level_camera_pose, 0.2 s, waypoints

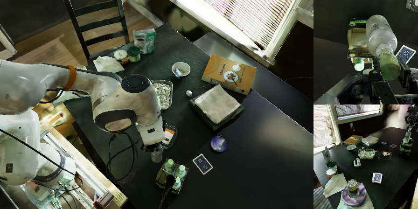R 0 766 302, 17 98 -9, 47 0 88, 26. Camera 1086, 0 85 53, 100 0 0
R500691326517598491547500588026

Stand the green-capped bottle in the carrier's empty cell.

R500689317517598491546500589009
